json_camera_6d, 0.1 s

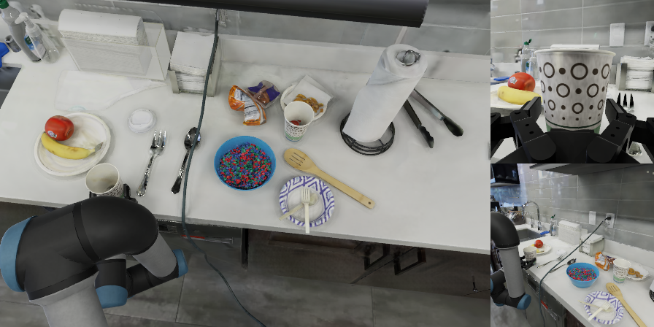R -372 71 973, -14 -92 36, 99 -13 7, 78. Camera 950, 0 -46 -89
{"arm": {"position": [-0.372, 0.071, 0.973], "rotation": [0.021, -0.365, -0.931, 0.989, -0.126, 0.072], "gripper": 0.078}}

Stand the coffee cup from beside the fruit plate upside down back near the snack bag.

{"arm": {"position": [-0.371, 0.074, 0.977], "rotation": [0.031, -0.302, -0.953, 0.989, -0.126, 0.072], "gripper": 0.078}}
